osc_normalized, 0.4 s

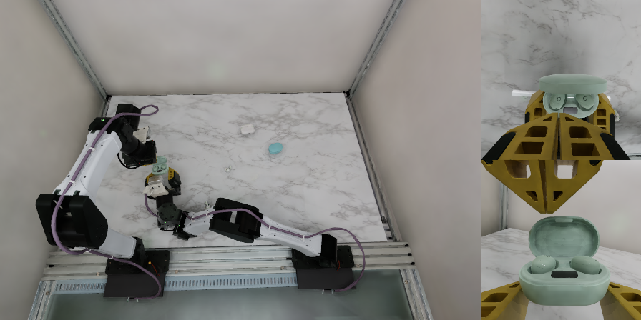R 290 242 97, 98 16 12, 14 -97 18, 57. L 295 264 160, 15 -13 -98, 14 -98 15, 1. Camera -147 -17 938, 50 -2 -87, -3 -100 1

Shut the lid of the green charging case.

[-0.002, -0.001, -0.004, 0.000, 0.000, 0.000, 0.65, 0.001, -0.001, 0.002, 0.000, 0.000, 0.000, 0.96]
